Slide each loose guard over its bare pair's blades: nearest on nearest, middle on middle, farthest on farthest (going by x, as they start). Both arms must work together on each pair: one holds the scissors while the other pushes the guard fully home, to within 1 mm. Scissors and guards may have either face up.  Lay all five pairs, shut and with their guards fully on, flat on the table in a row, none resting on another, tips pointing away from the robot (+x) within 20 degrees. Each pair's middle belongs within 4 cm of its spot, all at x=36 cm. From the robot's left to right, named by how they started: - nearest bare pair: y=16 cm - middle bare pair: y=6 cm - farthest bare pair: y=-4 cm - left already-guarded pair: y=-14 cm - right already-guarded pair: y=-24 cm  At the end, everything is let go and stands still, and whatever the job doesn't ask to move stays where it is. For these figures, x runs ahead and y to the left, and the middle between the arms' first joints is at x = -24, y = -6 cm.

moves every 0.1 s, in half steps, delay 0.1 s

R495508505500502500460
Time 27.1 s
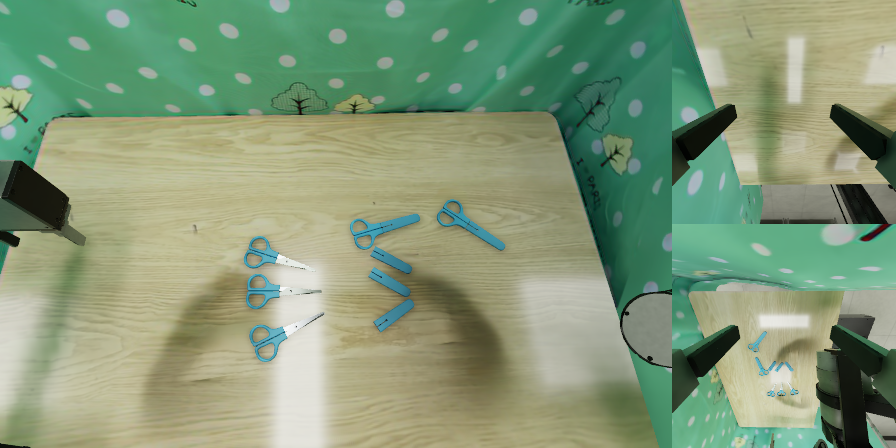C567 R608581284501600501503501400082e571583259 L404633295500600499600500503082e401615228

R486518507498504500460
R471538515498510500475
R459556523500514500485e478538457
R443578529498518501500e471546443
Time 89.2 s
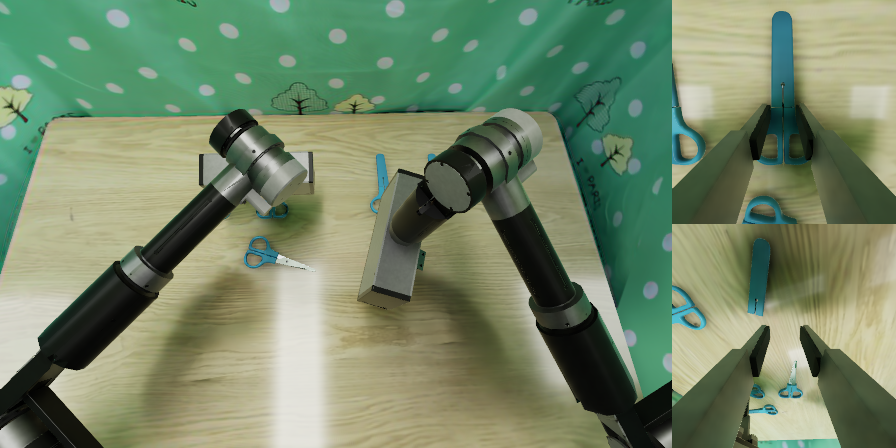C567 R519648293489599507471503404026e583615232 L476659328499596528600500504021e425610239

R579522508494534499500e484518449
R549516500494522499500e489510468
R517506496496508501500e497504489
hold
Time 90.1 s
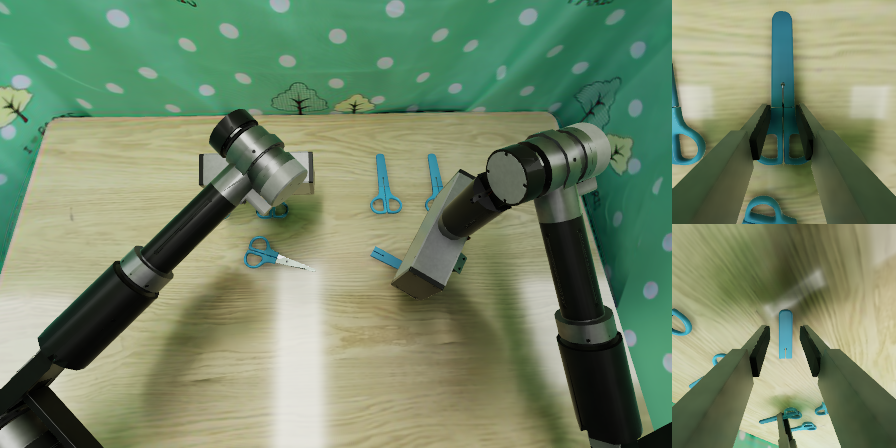C567 R533651295491599505451500413026e580618223 L476659328499596528600500504026e425610239

L500492500
L500488500e480490515
L500478500500502500500e474486520
L498466501500504500500
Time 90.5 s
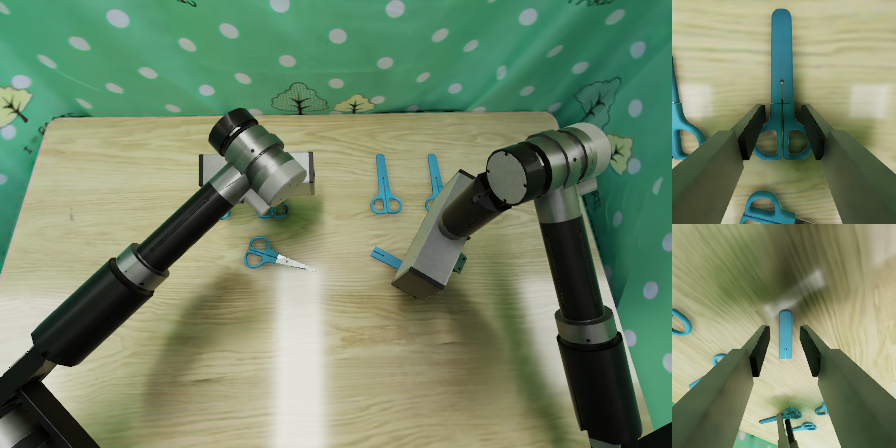C567 R533651295491599505451500413026e580618223 L476658328499596527600500504031e423609241

L501472494500516500500
L502480486500528500500
L500490475500544500500e448500501
L502496469500556500500e436500500
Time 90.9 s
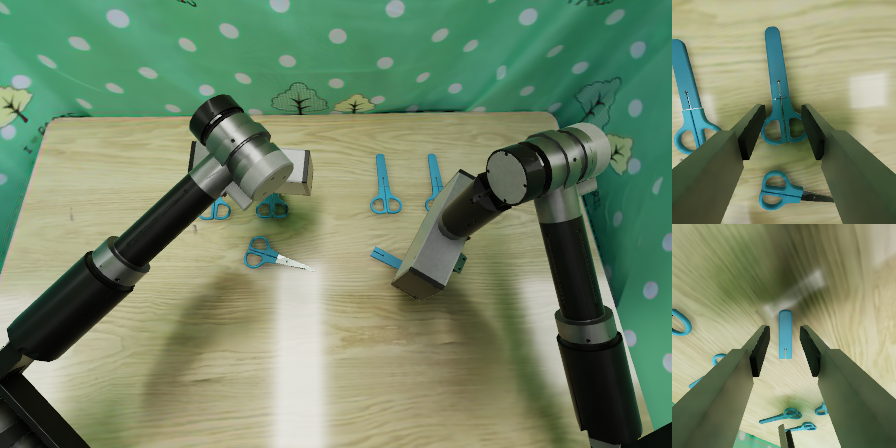C567 R533651295491599505451500413026e580618223 L477653325504596527599499487031e418608242

L499498465500566500500
L500498459500574500500
L498498458500572502500
L500498461501572502500
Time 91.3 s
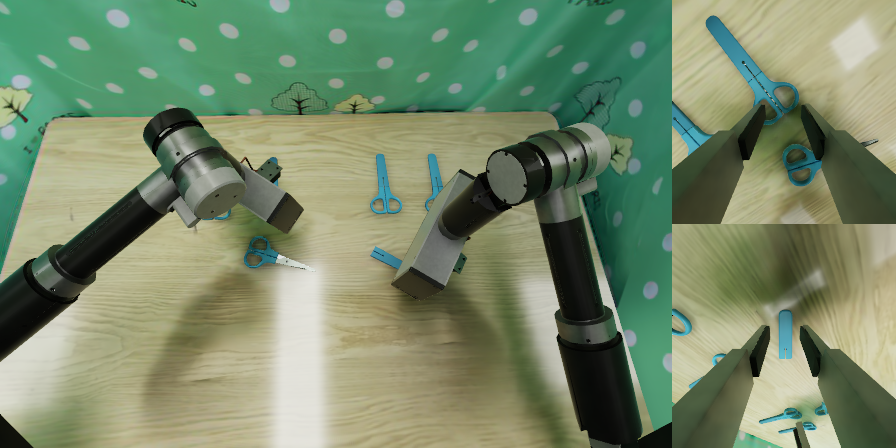C567 R533651295491599505451500413026e580618223 L478652317517596520578499438031e404607243

L500498459502574500500
L498498458500574500500
L498498460500574502500e483488508
L500496461500574502500e496492507
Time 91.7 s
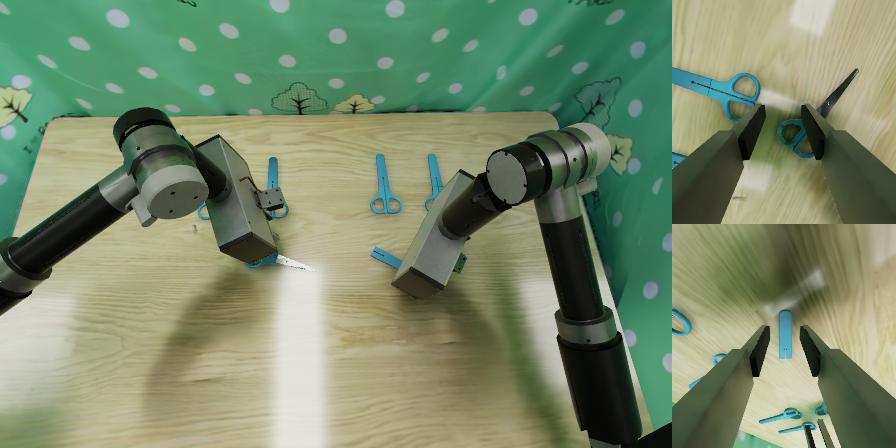C567 R533651295491599505451500413026e580618223 L478652308525596508530500405031e395602245

L505496462500566500500
L502498468500558500500
L500498475500542500500
L500498485500528500500e513506499
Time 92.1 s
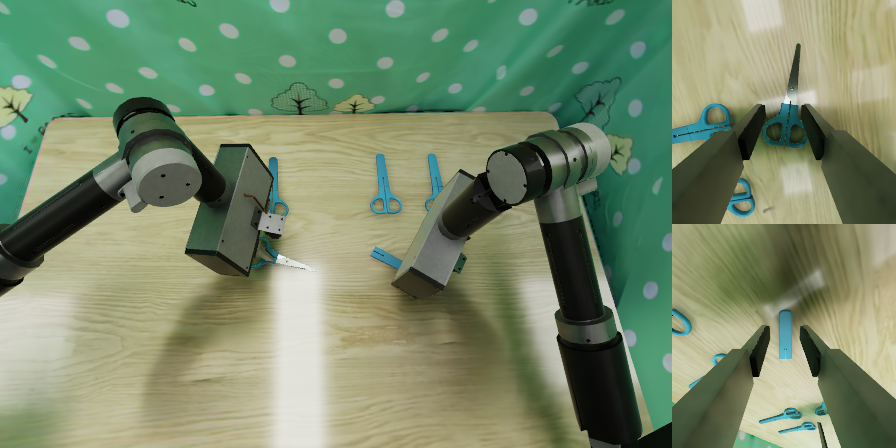C567 R533651295491599505451500413026e580618223 L479651300526596495482500402031e394600247

L501500490500516500500e518514492
L505498495500506500500
hold
hold
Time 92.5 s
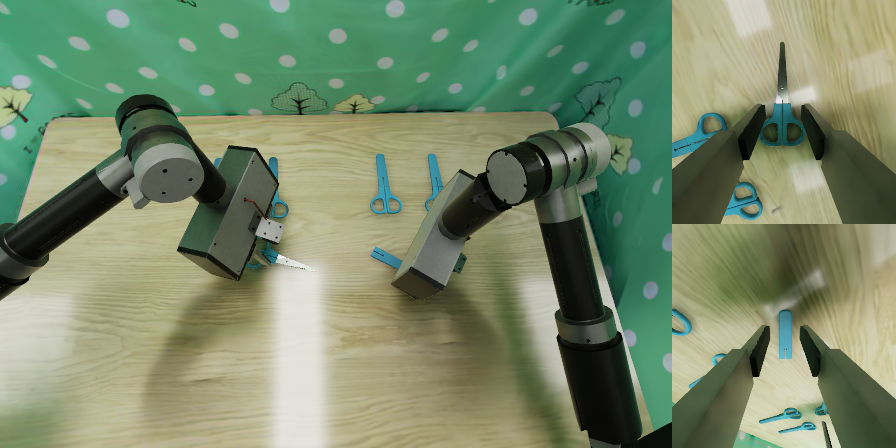C567 R533651295491599505451500413026e580618223 L479651298525596492471500404031e395601247

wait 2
R498504500 L500504500
R498508500 L500508500
R499518498500498500500 L500516500
R500526498e526508503 L500524500e510520484
R500530498e530508504 L499530498e513522481
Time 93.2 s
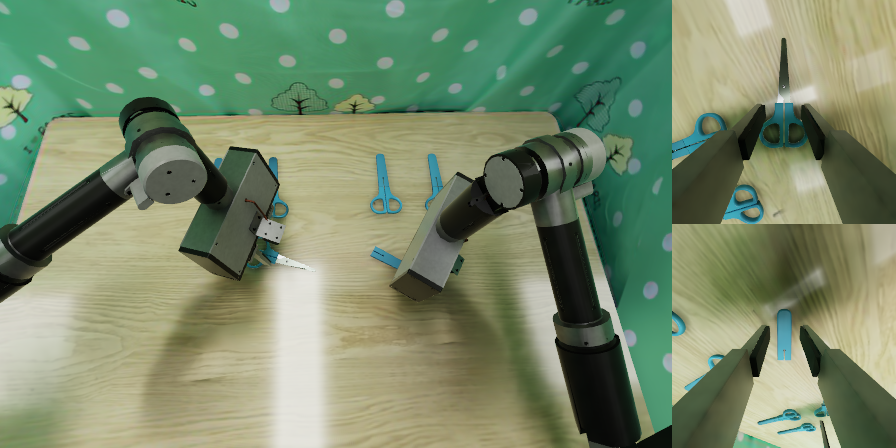C567 R532654294490599505452499412026e581619222 L479653299525597493471500404031e395601247

R504532501 L503532497
R502524500 L500522500
R502516499 L500514500
R500508500 L500508500
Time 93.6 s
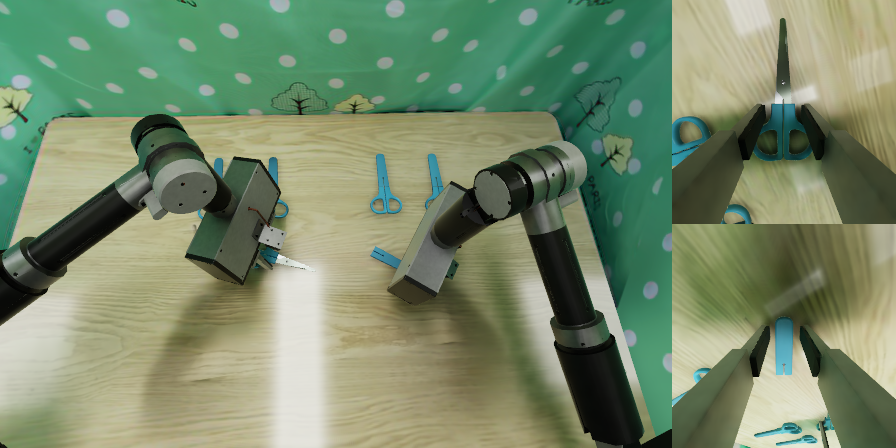C567 R533659295490599505452500412026e584620222 L478659299525597492471500404031e397604244

Le506508493
Re509502504 Le506508493
Re509502504
hold
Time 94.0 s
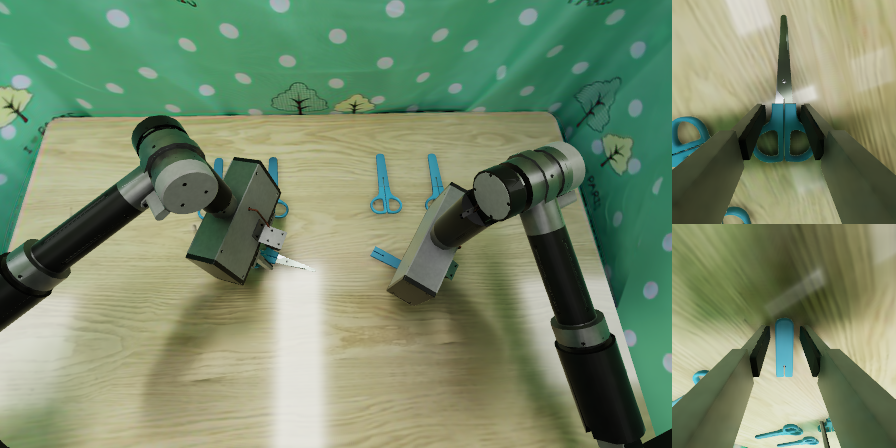C567 R533659295490599505452500413026e585620222 L478659299525597492471500404030e398605243

hold
hold
R500500500500500500495 L500498498500500500495
R500496500500500500495 L500496498500500500495
R500498498500500500494 L500498500500500500494
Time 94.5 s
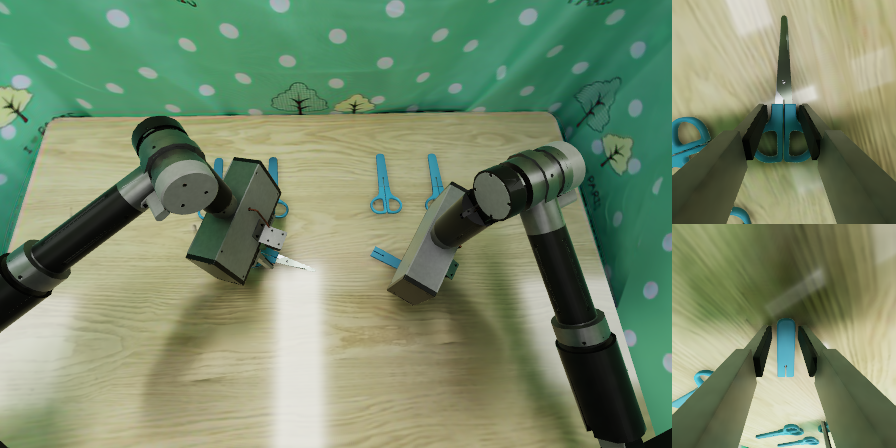C567 R533659295491599505452500413022e585620223 L479659299525597493471500404027e398605243

R500500500500500500494 L500500500500500500494
R500500500500500500494 L500500500500500500494
R500500500500500500494 L500500500500500500494
R500500500500500500494 L500500500500500500495
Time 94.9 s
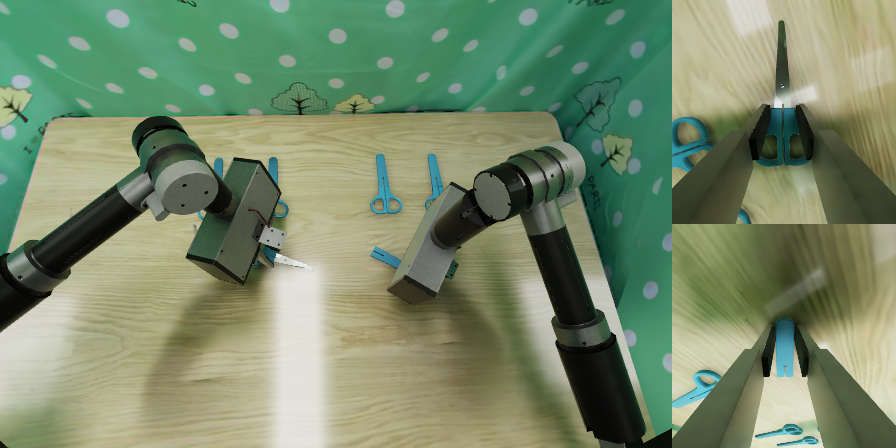C567 R533659295490599505452500412015e586620223 L479659299525597493471500404021e398605243

R500500500500500500495 L500500500500500500495
R500496500500500500495 L500500500500500500507
R500488500500500500507
R496478499
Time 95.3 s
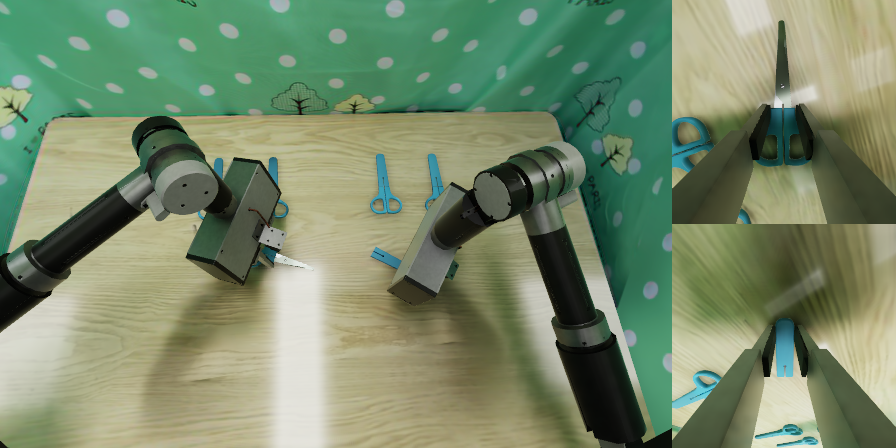C567 R533659294491599505452500412015e585620223 L479659299525597493471500404021e398605243

R494470499 L500502500499500498500
R475474494499492496500
R455482489498488493500
R433490481498482493500e468478527
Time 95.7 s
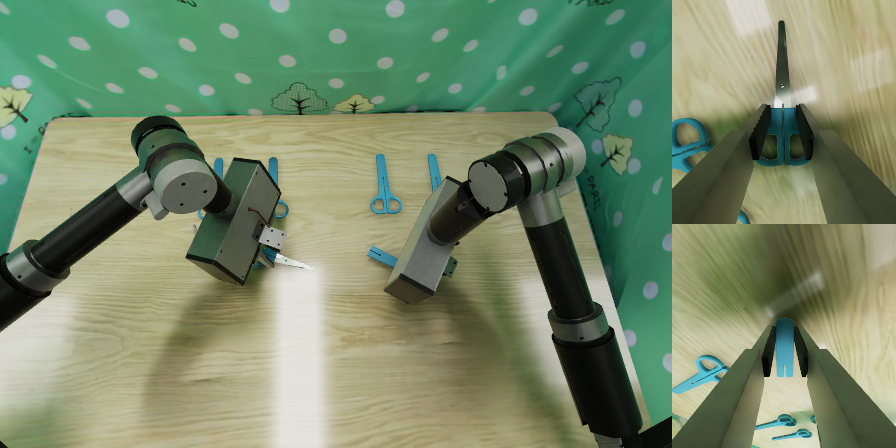C567 R530654293493600504455500411015e582618226 L479659298526596492471500404021e398605243

R420498475496478491500e462472529
R433506481496482491500 Le504508493
R446510484498486493500 Le504508493
R469514490499492496500
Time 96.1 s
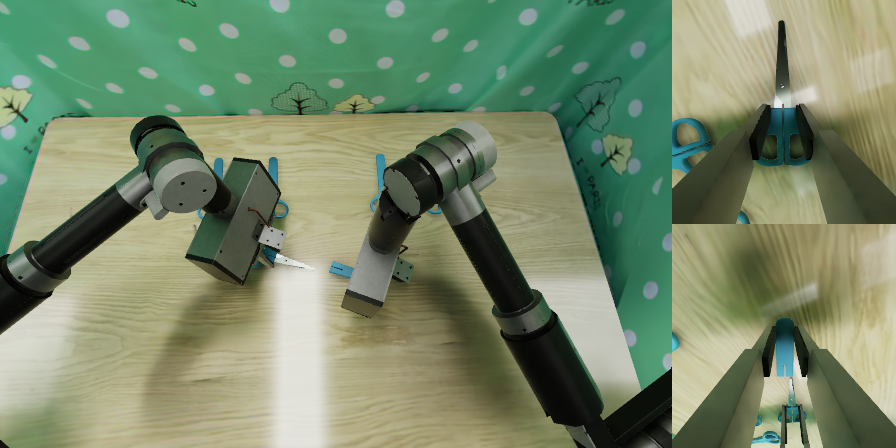C567 R515655288499600500468499405015e575613230 L479659298526596492471500404021e398606243

R486518497
R496516499e515500512
R500510500e519500515
R505504503
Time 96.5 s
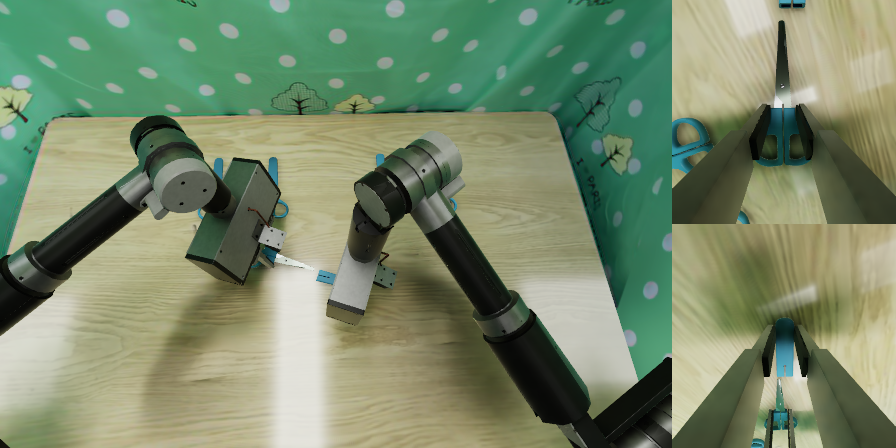C567 R511658287499600499470499404015e574612231 L479659298526596492471500404021e399606242

hold
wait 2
R497502503500500500505 L500502500500500498505
R497502505
R492500506
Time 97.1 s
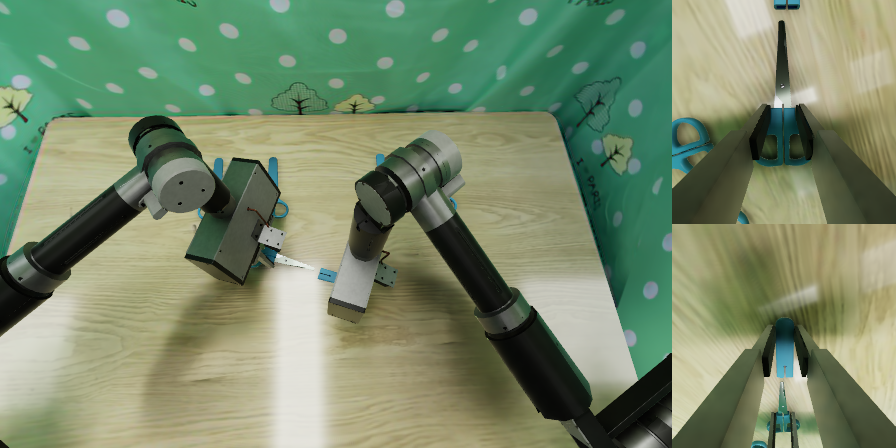C567 R511658288500600500470499405015e574612232 L479659298527596492471500404021e398606242

R488498507499500498500
R486498505
R484498504500500498500
R484498504e498492514 L502498500
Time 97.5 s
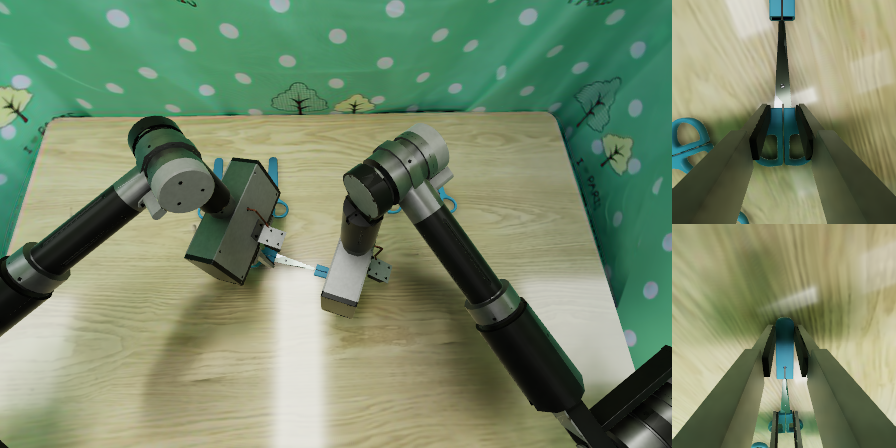C567 R509658289501600499470499405015e573610233 L479659298527596492471500404021e398606242

R484496504501500504500e505494514 L502496500
R486496507504500509500 L500490500
R483494504505500514500 L500486500
R478496505503500511500 L500490500
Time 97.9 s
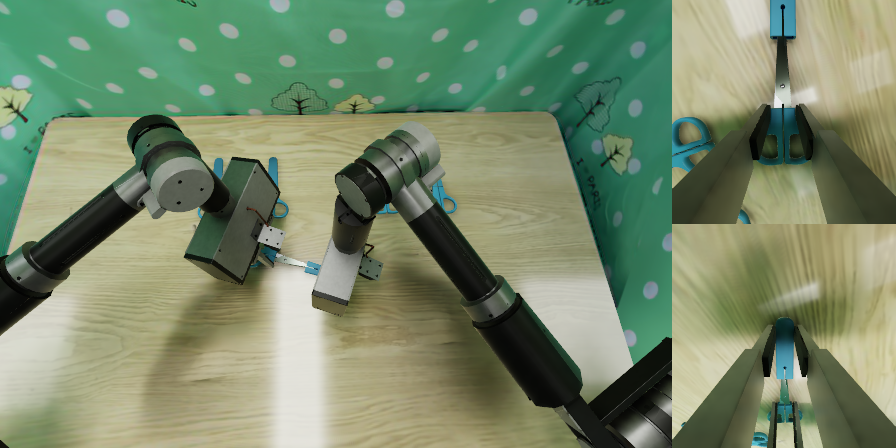C567 R505658290497600501470500404015e572609235 L479659298527596492471500404021e398606242

R476500506 L500494500
R467498506
R463496507
R463498509
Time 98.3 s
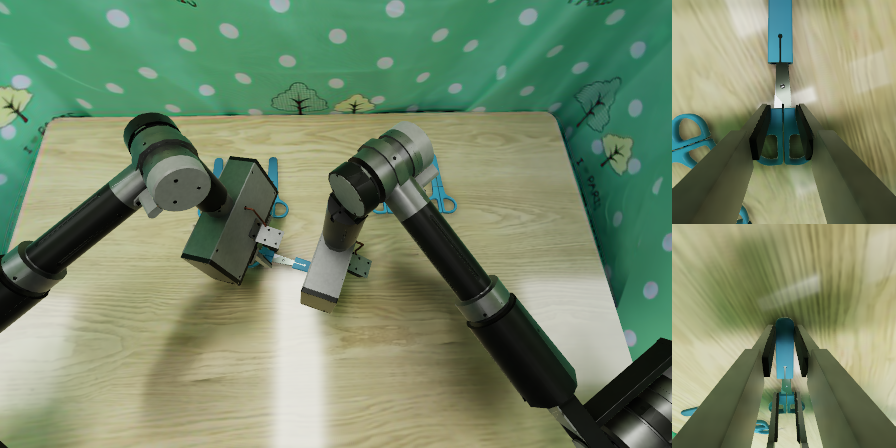C567 R500658292494600502470500405015e570608235 L478658298526596492471500404021e398606242

R465498510
R469498507e488482515
R472498505e490484514
R480498505
